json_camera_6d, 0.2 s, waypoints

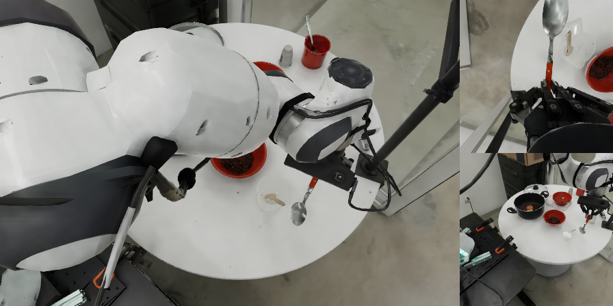R 220 40 795, 10 49 87, -86 -39 32, 15. Camera 871, -1 -45 -89
{"arm": {"position": [0.220, 0.040, 0.795], "rotation": [-0.492, 0.782, -0.384, -0.865, -0.387, 0.320], "gripper": 0.015}}

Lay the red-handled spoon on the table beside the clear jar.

{"arm": {"position": [0.249, 0.098, 0.823], "rotation": [-0.644, 0.704, -0.299, -0.756, -0.526, 0.389], "gripper": 0.000}}
